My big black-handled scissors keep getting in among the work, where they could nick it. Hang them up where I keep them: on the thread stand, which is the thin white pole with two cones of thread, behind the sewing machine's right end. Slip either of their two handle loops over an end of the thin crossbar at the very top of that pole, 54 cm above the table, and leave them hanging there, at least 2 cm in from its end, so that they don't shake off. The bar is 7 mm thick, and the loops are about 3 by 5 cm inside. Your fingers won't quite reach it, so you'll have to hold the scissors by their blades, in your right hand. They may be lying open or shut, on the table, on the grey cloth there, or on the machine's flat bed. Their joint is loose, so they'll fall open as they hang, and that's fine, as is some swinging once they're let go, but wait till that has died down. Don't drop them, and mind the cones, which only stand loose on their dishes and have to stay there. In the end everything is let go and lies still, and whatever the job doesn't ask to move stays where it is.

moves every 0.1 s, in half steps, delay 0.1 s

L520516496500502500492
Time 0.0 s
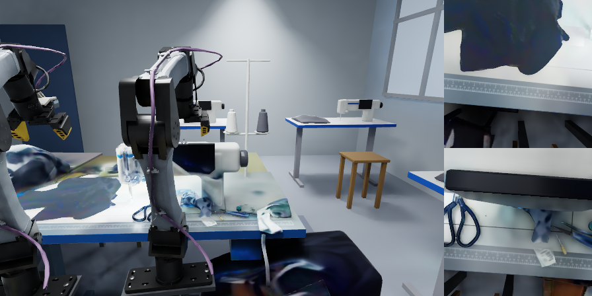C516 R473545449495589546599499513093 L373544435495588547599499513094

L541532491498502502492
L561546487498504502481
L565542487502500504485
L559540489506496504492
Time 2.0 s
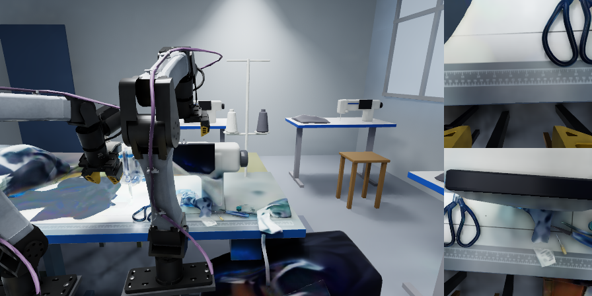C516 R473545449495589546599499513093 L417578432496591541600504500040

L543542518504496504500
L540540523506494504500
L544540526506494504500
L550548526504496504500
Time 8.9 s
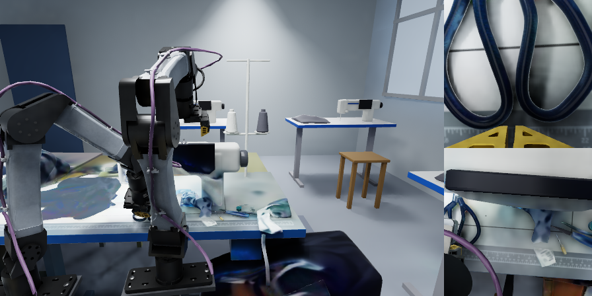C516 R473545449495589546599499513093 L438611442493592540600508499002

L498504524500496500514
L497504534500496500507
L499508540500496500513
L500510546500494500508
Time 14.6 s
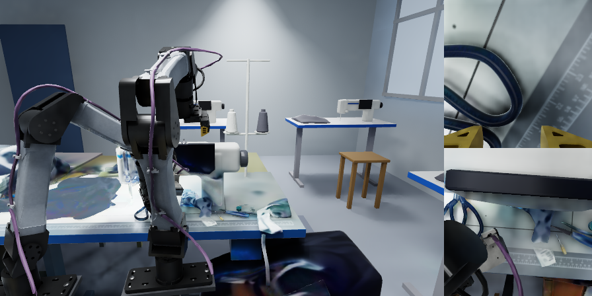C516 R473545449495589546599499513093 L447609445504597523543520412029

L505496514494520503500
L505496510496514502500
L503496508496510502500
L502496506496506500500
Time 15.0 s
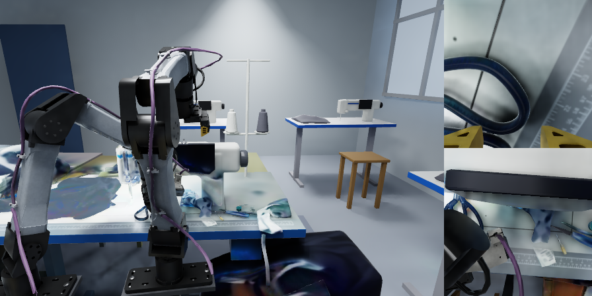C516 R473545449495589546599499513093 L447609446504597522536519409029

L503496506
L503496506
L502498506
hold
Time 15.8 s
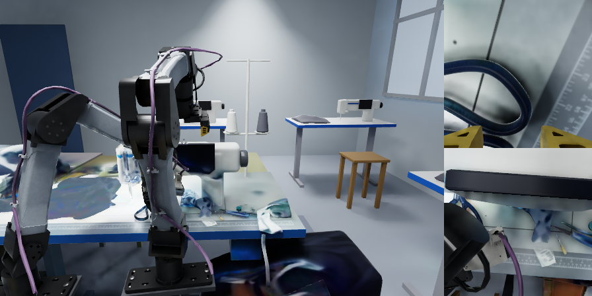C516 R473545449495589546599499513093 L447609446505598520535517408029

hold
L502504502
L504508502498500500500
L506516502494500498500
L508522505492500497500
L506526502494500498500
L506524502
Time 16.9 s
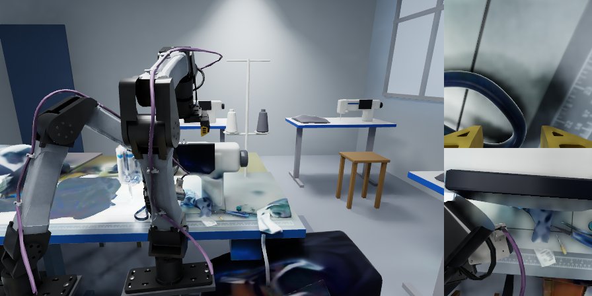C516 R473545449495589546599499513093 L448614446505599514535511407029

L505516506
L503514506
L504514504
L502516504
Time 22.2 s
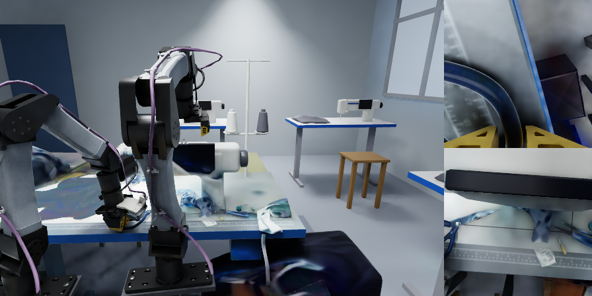C516 R473545449495589546599499513093 L422617431512599506470509405011

L476492454488530499490
L480492456490528499490
L478494454490526499490
L480494456490524499490
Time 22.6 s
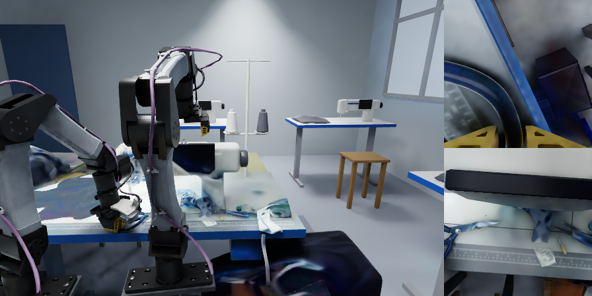C516 R473545449495589546599499513093 L419617429512599504461508408011

L480494456488524499490
L481494458488520499490
L483494459488516499490
L487494461488510499490
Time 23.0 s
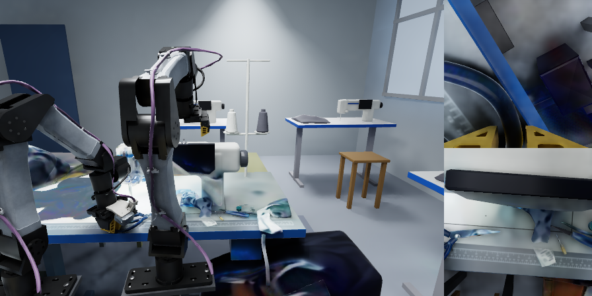C516 R473545449495589546599499513093 L418617428512599502453508412011

L489494461490508499490
L489494461490506499490
L491494463490504499490
L491494463490504499490
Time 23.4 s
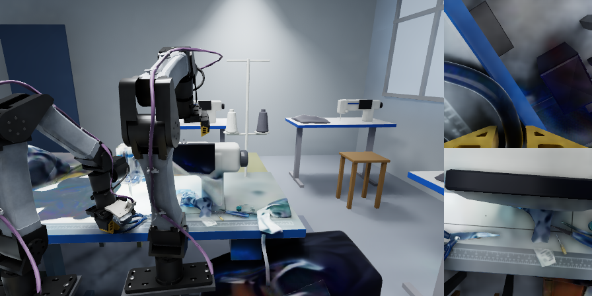C516 R473545449495589546599499513093 L417617427512599501450507414011

L494494469490502499490
L498494480494502498490
L503494492
L506494500
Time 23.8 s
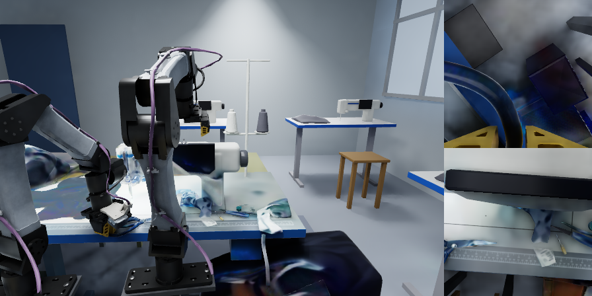C516 R473545449495589546599499513093 L415617423511599496449502414011

L508494505
L507496509
L507496509
L505496508
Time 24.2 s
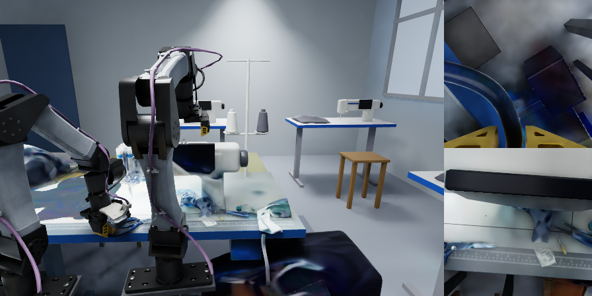C516 R473545449495589546599499513093 L415617422511599495449502414011

L505496510
L503496510
L503498510
L503498510
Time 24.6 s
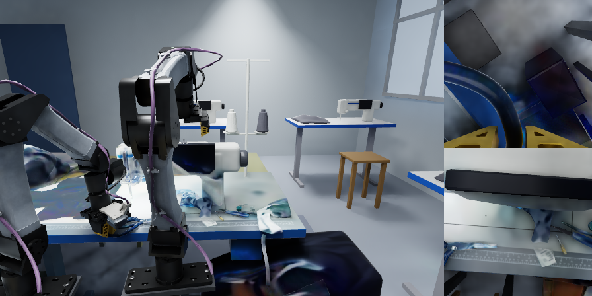C516 R473545449495589546599499513093 L416617422512599495449502414011

L503498510504500500516
L503498510504500500516
L503498510504500500513
L501498510
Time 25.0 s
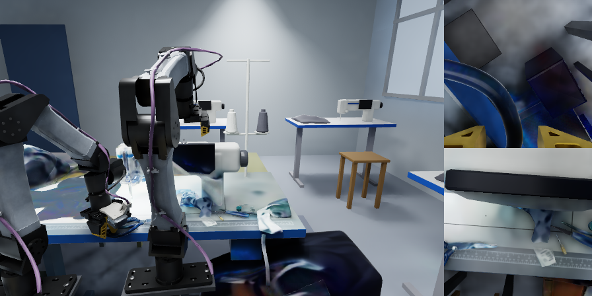C516 R473545449495589546599499513093 L416617422512599495449502414025

L501498508
L501498508
L499482508
L497466508
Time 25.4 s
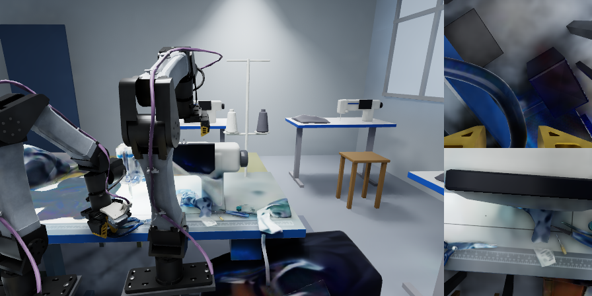C516 R473545449495589546599499513093 L416616423513599496449503414025

L503450510500488500500
L505444506496480500500
L515454507492466499506
L525464508490454497506
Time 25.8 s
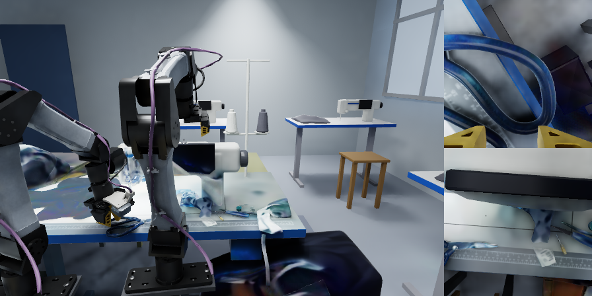C516 R473545449495589546599499513093 L418607429515599504455510411028

L533474509490446495506
L541478511491442493500
L543482516491440493505
L542484522491438493500
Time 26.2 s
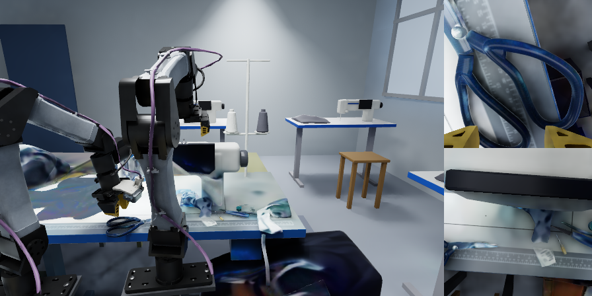C516 R473545449495589546599499513093 L424601434518598510479514403035

L527496512488454495500
L523500510488456497500
L521502510490460499500
L523502512492464499500
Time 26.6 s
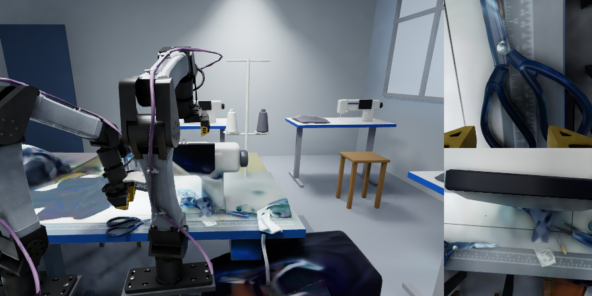C516 R473545449495589546599499513093 L429598437520597513501513401037

L519502512492468499500
L513506511492470501500
L511508513494474503500
L509510509494480503500
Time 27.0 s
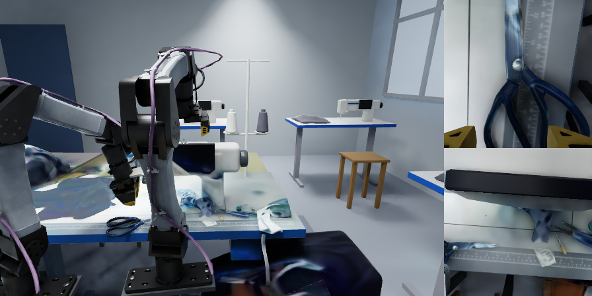C516 R473545449495589546599499513093 L432596439522596515513512402037

L507510509496480506505
L507508511496480506505
L505510510496484506500
L501512510496486506500
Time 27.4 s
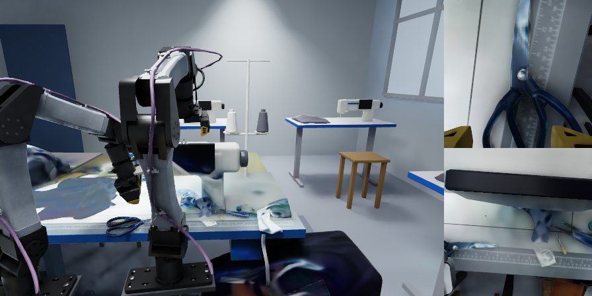C516 R473545449495589546599499513093 L434595440522596516521511403041

L500514506495488508500
L498514506497490508500
L498514504497494508500
L496516504497496508500
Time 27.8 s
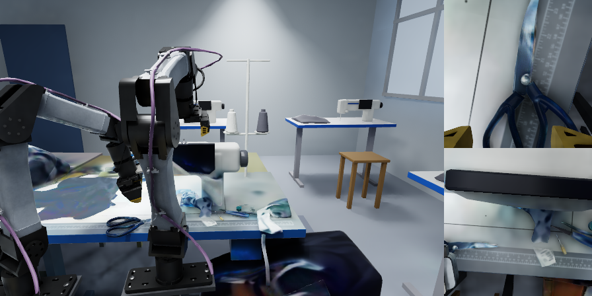C516 R473545449495589546599499513093 L435595441522596517526511404041

L496516504497496508500
L496516504497496508500
L496516502497498508500
L496514502497498508500
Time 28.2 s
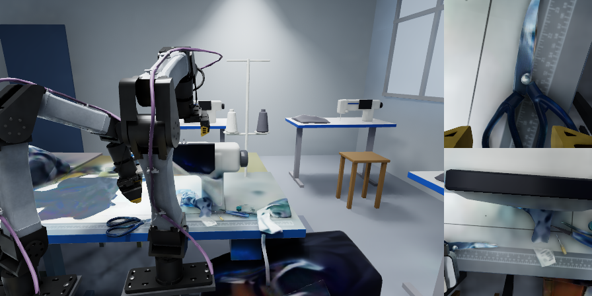C516 R473545449495589546599499513093 L435596441520597516526511404041

L498508502
hold
hold
hold
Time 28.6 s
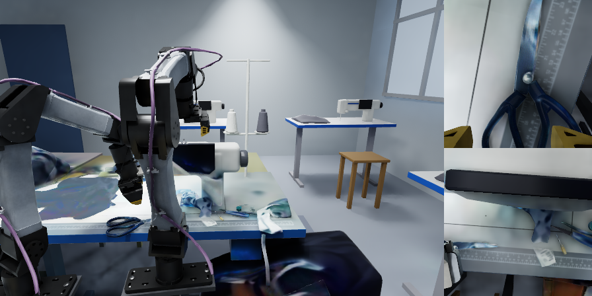C516 R473545449495589546599499513093 L435596441518597516527511404041

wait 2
L510516499496504500500
L522532502496508498500
L536554505494512498500
L542562507494514496500
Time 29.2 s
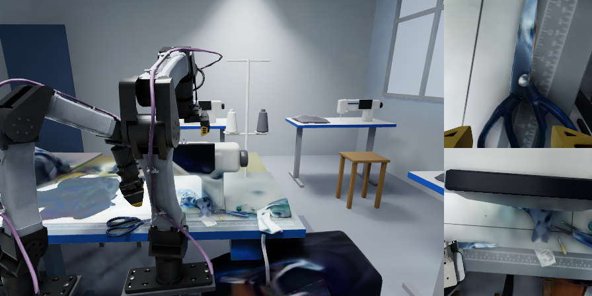C516 R473545449495589546599499513093 L436601441516598512525508403041

L539552511498512494500
L535546511501512490500
L531538511503510490500
L530538506501510490500
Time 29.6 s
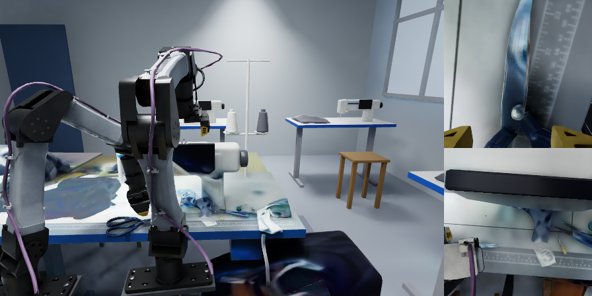C516 R473545449495589546599499513093 L440608442515598510522506403041

L524534500499510490500
L518530495499508492500
L514528495499508492500
L513532493497508492500
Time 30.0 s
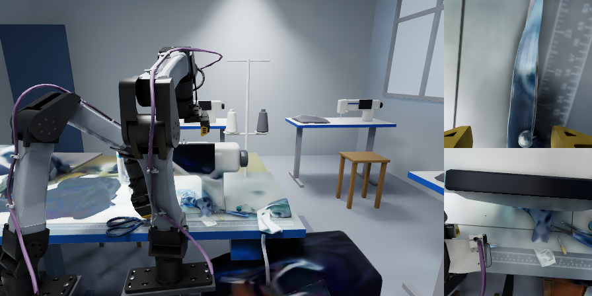C516 R473545449495589546599499513093 L442611444517598511520507402041

L509534489497508494500
L507534487495508494500
L507532487497506494500
L507530489497506494500
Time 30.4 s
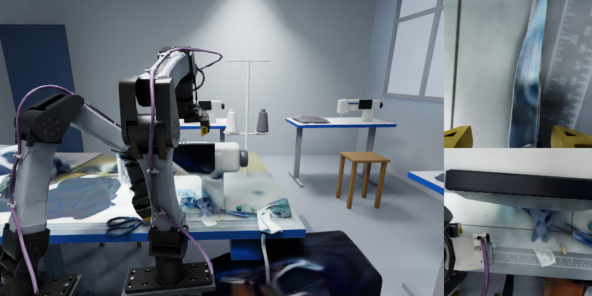C516 R473545449495589546599499513093 L443614444517598511520507402041

L507528487497506494500
L507524487497506494500
L505520486497506494500
L505518486497506494460
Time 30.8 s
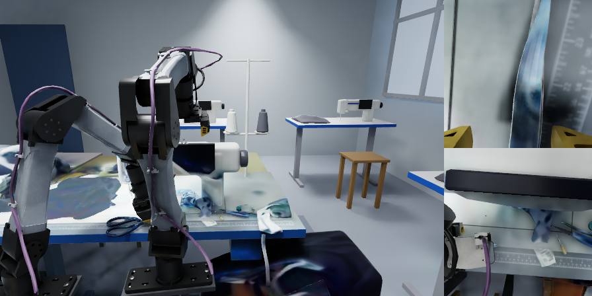C516 R473545449495589546599499513093 L443615444517598511520507402041

L505518484497506494460
L503518486497506494482
L499522484494504498500
L499522484494504498500
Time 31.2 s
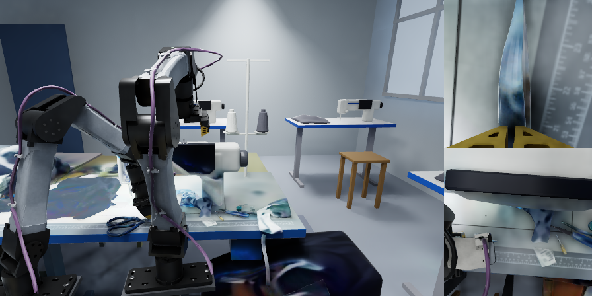C516 R473545449495589546599499513093 L443614445519598512519508402000

L499522484494504498500
L499522484494504498500
L499522484494504498500
L499522484494504498500
L499522484494504498500
L499522484494504498500
L499522484494504498500
L499522484494504498500
L499522484494504498500
L499522484494504498500
L499522484494504498500
L499522484494504498500
L499522484494504498500
L499522484494504498500
L499508488494504498514
L499494492494504498507
L498486494494502500509
L498478496494500502500
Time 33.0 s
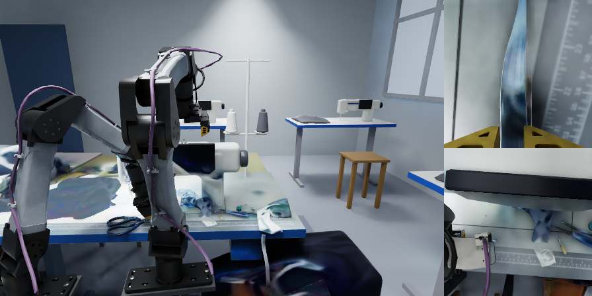C516 R473545449495589546599499513093 L443614444518598511519508402008

L498478500494496503515
L498484500493494507512
L494498496493492509512
L493510493493492509506
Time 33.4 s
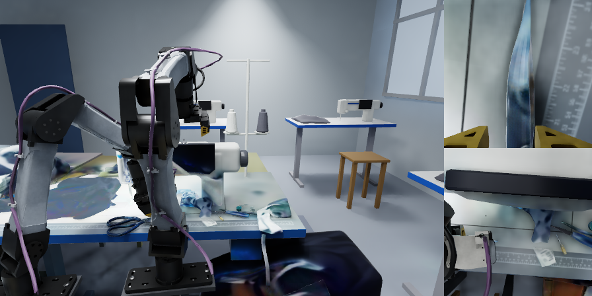C516 R473545449495589546599499513093 L444612445518598510519507402024

L491516493495494508500
L490516497498496506500
L492514497498496506500
L492516497
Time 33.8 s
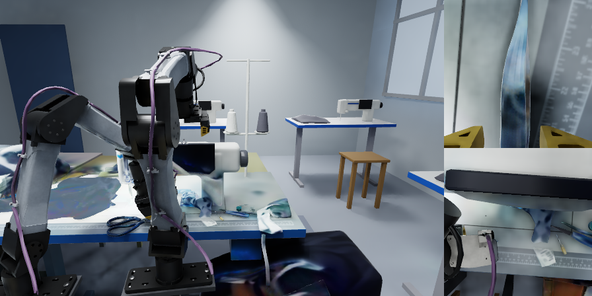C516 R473545449495589546599499513093 L444613445515598508521505402028

L492520497
L494518500
L494518500
L494518498
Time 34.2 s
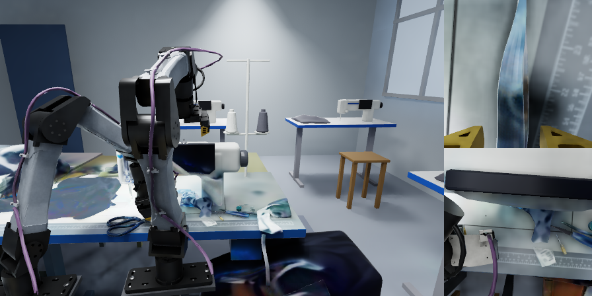C516 R473545449495589546599499513093 L444615444514599507521504402028

L494516498
L494514498
L492514495
L492514495
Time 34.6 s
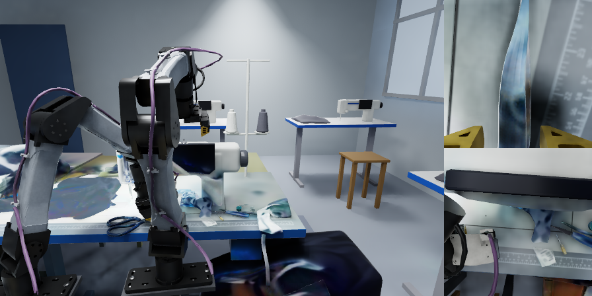C516 R473545449495589546599499513093 L444615445515599508521504402028

L492514495
L492510495
L496506500
hold
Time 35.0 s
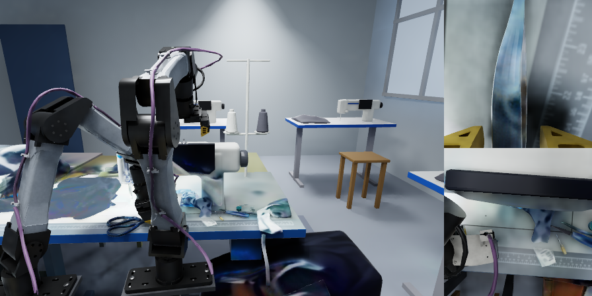C516 R473545449495589546599499513093 L443617444514599507522504403028

hold
hold
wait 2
L498500498500500500492
L500500500500500500492
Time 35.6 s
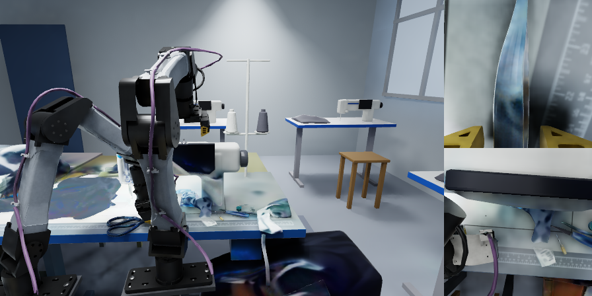C516 R473545449495589546599499513093 L443617444513599508522504403027

L500500498500500500495
hold
hold
hold
L500500500500500500490
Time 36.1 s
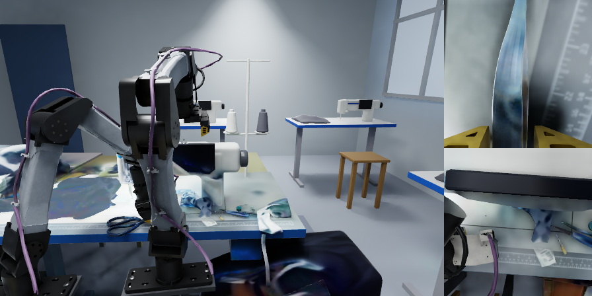C516 R473545449495589546599499513093 L443617444513599507522504403021

L500500500500500500490
L498500500500500500493
L498500500500500500495
L498500500500500500495
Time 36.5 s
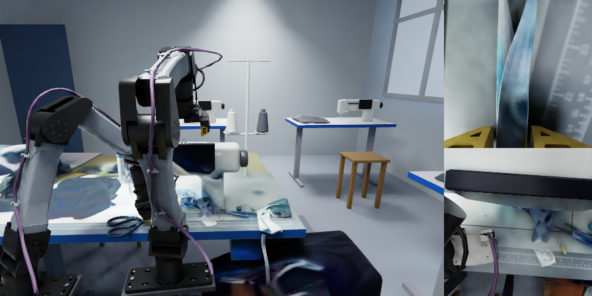C516 R473545449495589546599499513093 L443617444513599508522505403017

L498500500500500500495
L498500500500500500505
hold
hold
hold
L498500500500500500490
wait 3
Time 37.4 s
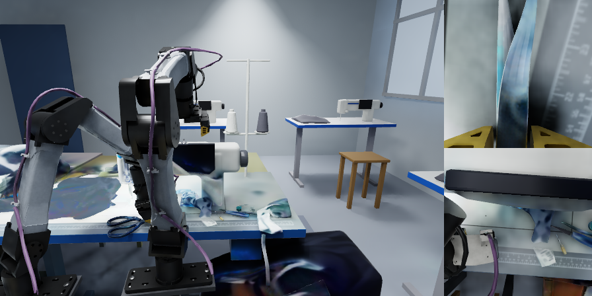C516 R473545449495589546599499513093 L443617444513599508522505403017

hold
L500488498
L500476498
L500468498
L500462502
L500458502
L500456502
L502456502
L503458506
L505458508
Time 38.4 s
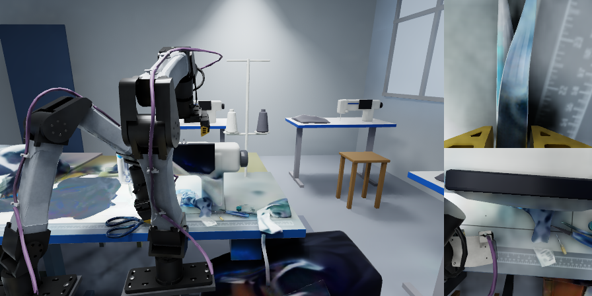C516 R473545449495589546599499513093 L442617443512599506522503403017

L507458511
L507458509
L507462511506500497490
L505472508504500496490
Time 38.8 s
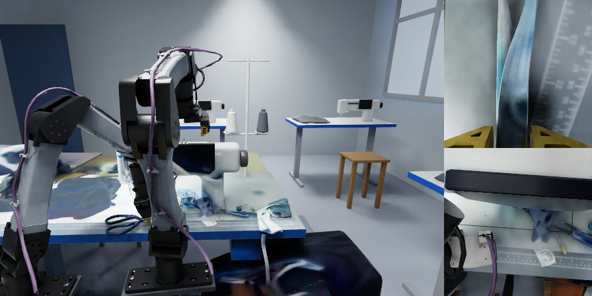C516 R473545449495589546599499513093 L443613444513599507522504403017

L504488504
hold
L500504500
L500504502
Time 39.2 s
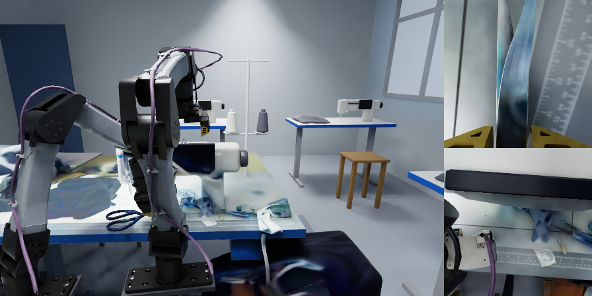C516 R473545449495589546599499513093 L443611444514599508522505403017

L500504502
L502504502
L502504502
L502504502
L502504502
L500504502
L500504502
L498484496
L499462490
L493436483506504500490
L488412479512506499490
L486408479514506497490
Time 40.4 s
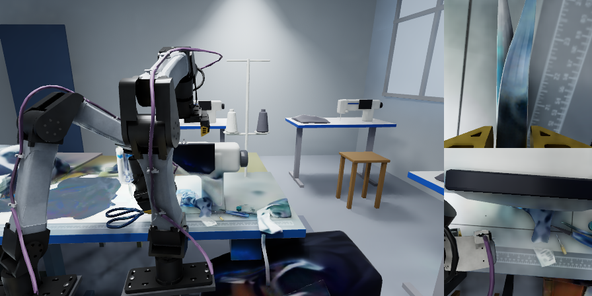C516 R473545449495589546599499513093 L443605444514599509522506403017

L486404481520512496490
L483408483526516498490
L483422485524516498490
L481420484528520498490
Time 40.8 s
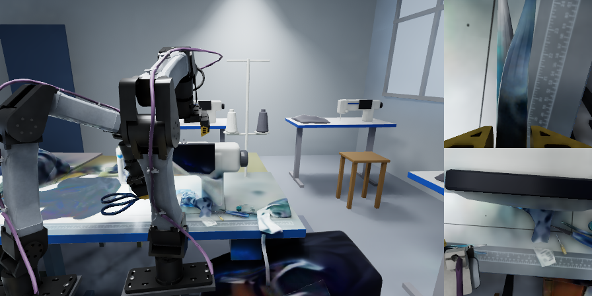C516 R473545449495589546599499513093 L441590443518596521518518403017

L479422484532522499490
L479432486530520500490
L477430486532520501490
L477432486532520501490
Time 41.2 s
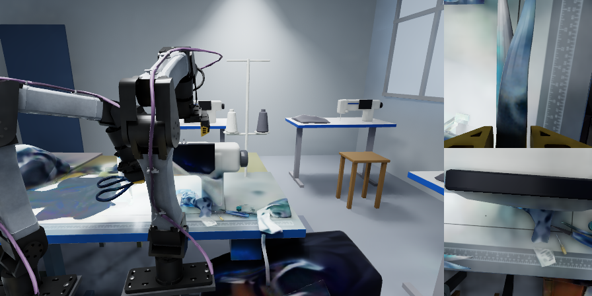C516 R473545449495589546599499513093 L439578442523591533511532406017

L479444488528518500490
L477438490532520499490
L474434494534520499490
L478446498530518498490
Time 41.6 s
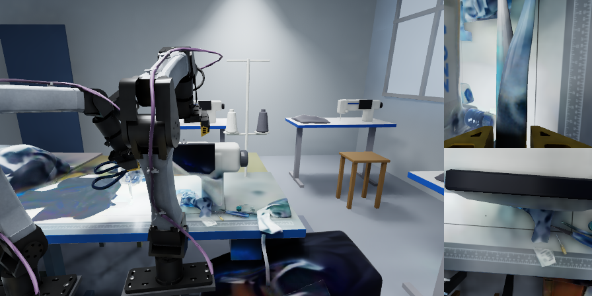C516 R473545449495589546599499513093 L436565440529584546502548412017

L475438506536518497490
L477430512541522495490
L485444513535518495490
L490436519541522491490
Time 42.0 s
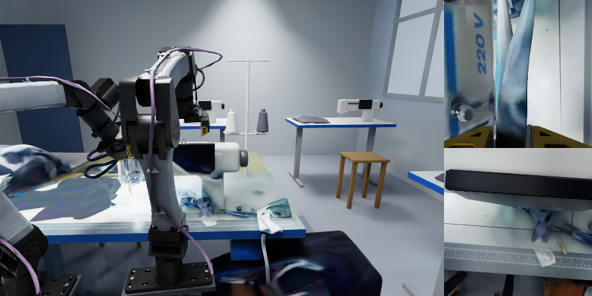C516 R473545449495589546599499513093 L431557440531577555497559419017

L494430524545528488490
R486492503502494500491 L489422535553532486490
R471484506506488500491 L489414539559534485490
R447470510510478503479 L492416544563538485490
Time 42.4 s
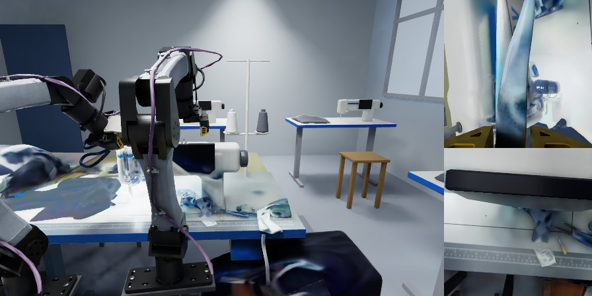C516 R472545449494589546599499515085 L425547443539564566492574433017

R429456514514472503484 L494420548563540485490
R418446517518468505476 L494424552565542487490
R414448517516466505484 L494422554569544488490
R414452515515466507481 L495426558571544488490
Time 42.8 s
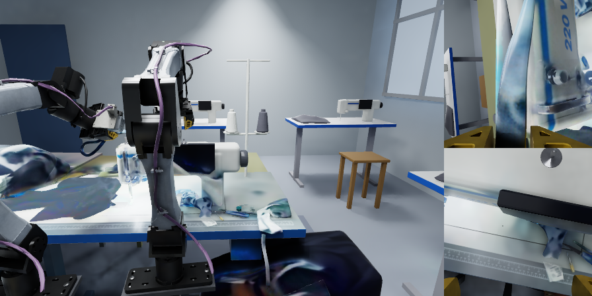C516 R462539451488585551596497528058 L419541450548549573490585449017

R414452515515466507488 L493432564571546488490
R414452515515464507486 L490440567571546490490
R412448517516464505492 L489442565573544490490
R410448519518462505493 L489438555573544492490
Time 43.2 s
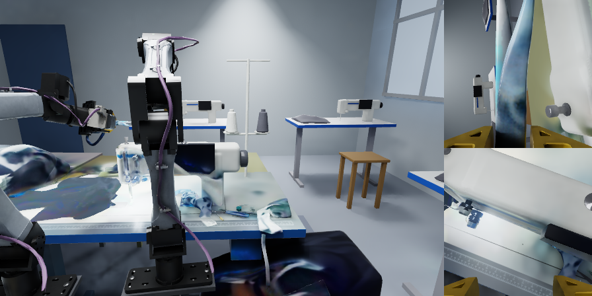C516 R448531453475580554589497545036 L413536463561525575491596475017

R410450517518462505500 L490434545573542494490
R412452515516462505500 L491436533569538496490
R412450517518462505500 L492444523560534497490
R414460517516464505500 L495452512550528498490
